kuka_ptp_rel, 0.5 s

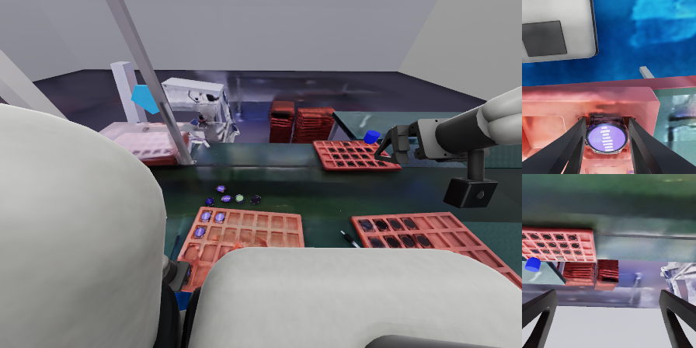R joints 59 92 127 -127 33 -67 -99, 321 -243 403, 57 0 -82, -4 100 -2, 89. L joints -62 91 -114 -119 -96 -24 -19, 150 314 35, 0 -1 -100, 9 100 -1, 38. Torso joints 618. Base. Camera 65 60 598, 70 0 -71, 0 -100 1

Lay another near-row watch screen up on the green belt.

R: GRIP(89.7)
L: PTP_REL {A1 0.84, A2 -1.07, A3 0.33, A4 0.76, A5 0.40, A6 0.59, A7 -0.19}
L: GRIP(39.1)
